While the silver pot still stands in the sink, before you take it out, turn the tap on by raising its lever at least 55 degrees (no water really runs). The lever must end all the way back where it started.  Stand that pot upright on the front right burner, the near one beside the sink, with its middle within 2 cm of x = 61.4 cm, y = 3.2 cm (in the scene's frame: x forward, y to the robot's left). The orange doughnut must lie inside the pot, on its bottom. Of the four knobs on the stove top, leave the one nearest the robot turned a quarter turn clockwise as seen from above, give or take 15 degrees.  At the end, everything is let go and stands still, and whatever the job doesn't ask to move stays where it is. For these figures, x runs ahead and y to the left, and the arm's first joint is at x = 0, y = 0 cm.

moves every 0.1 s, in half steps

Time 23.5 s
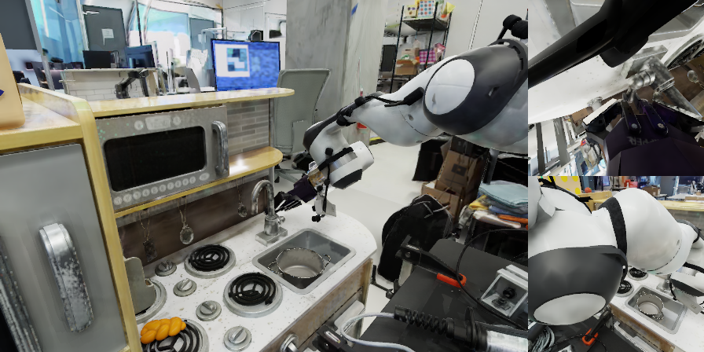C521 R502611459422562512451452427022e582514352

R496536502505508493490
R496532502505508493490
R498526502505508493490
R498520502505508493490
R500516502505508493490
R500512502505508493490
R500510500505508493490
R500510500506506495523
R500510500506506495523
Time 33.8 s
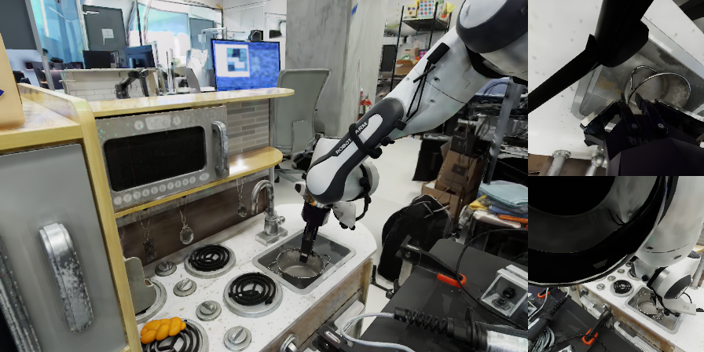C521 R528631426484599496471491405031e591490358

R497506508
R497502508
R499500506
R498500504502496500469
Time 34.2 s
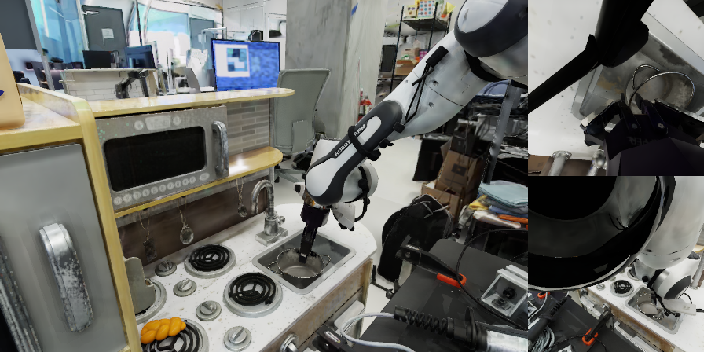C521 R528631427483599496471492405031e591492358

R498500504502496500469
R498500502502496500472
R500500502500498500482
R500500500500498500491
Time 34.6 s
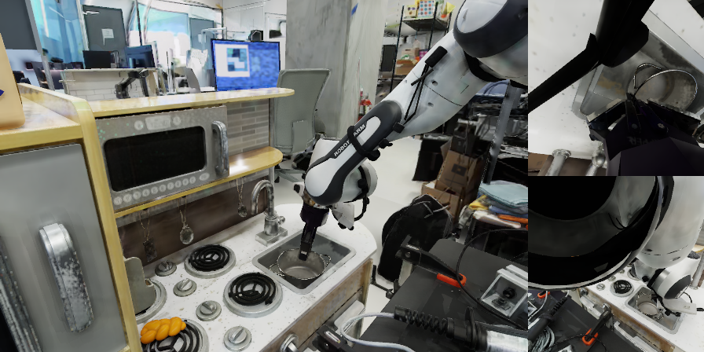C521 R527631427484599497472492404006e591492358

R502500500500498500494
R502500500500500500494
R502502500500500500494
R502502498
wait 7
R502472498
R502442498
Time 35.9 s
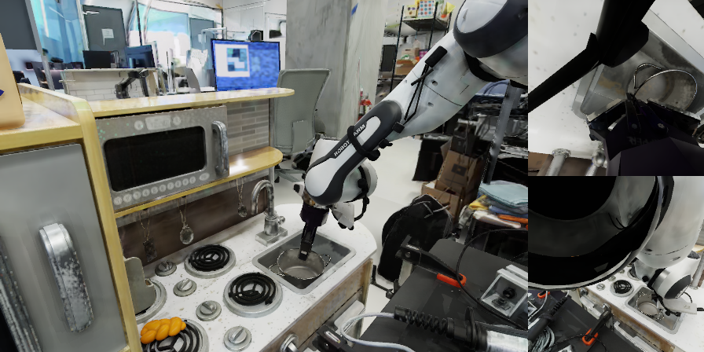C521 R527631428484599497473493404006e591491358

R502400498
R504362496
R503340488
R504332476494502501494
